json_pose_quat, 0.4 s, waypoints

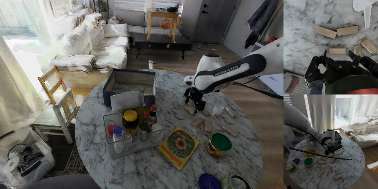R 635 -225 25, -1 -1 -100, -96 28 0, 89. Camera 361 420 600, 59 -51 -63, -61 -79 7
{"arm": {"position": [0.635, -0.225, 0.025], "rotation": [0.005, 0.602, -0.799, 0.001], "gripper": 0.089}}

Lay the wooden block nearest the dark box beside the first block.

{"arm": {"position": [0.636, -0.225, 0.008], "rotation": [0.004, 0.602, -0.799, 0.001]}}
